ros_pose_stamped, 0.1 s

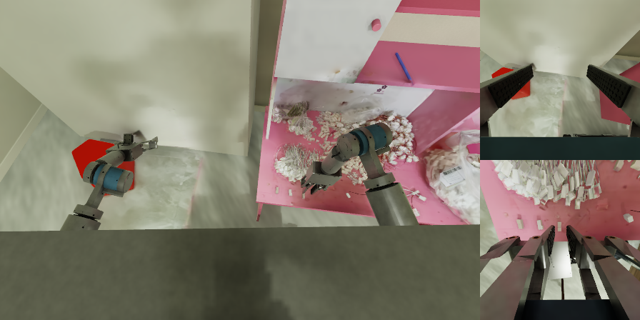R 347 -243 72, 5 0 -100, -17 -99 -1, 22. L 566 396 104, 73 1 -69, 2 -100 0, 92. Base. Camera 59 1 886, 46 1 -89, -1 -100 -2
right_pose: {position: {x: 0.3466, y: -0.2431, z: 0.0724}, orientation: {x: -0.996, y: 0.083, z: -0.027, w: 0.002}}
right_gripper: {position: 0.0223}
left_pose: {position: {x: 0.5662, y: 0.3964, z: 0.1038}, orientation: {x: -0.918, y: -0.007, z: -0.397, w: 0.005}}
left_gripper: {position: 0.0924}
base: {forward: 0.0000, left: 0.0000, turn_left: 0.000}

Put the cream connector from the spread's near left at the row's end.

right_pose: {position: {x: 0.3696, y: -0.2807, z: 0.0869}, orientation: {x: -0.993, y: 0.117, z: -0.020, w: 0.001}}
right_gripper: {position: 0.0236}
left_pose: {position: {x: 0.5661, y: 0.3966, z: 0.1039}, orientation: {x: -0.918, y: -0.007, z: -0.397, w: 0.005}}
left_gripper: {position: 0.0918}
